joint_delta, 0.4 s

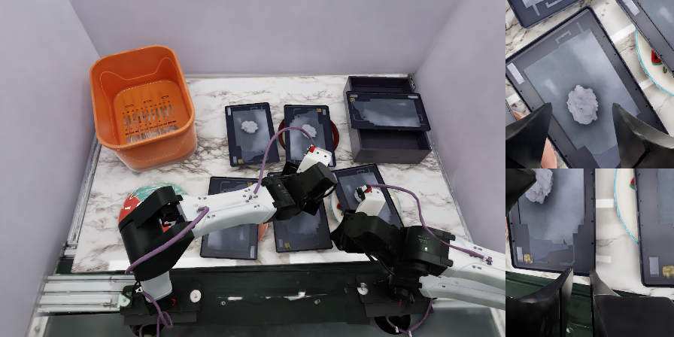R joints 63 39 27 -43 28 60, 126 -156 89, 63 26 -73, 3 -95 -31, 19. L joints -65 103 71 -18 -23 -26, 240 -73 101, 62 -36 -70, -50 -87 1, 65. Camera -102 76 851, 49 -2 -87, -4 -100 0

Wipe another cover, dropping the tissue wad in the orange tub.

R489498403606491485501 L501536446581502500499
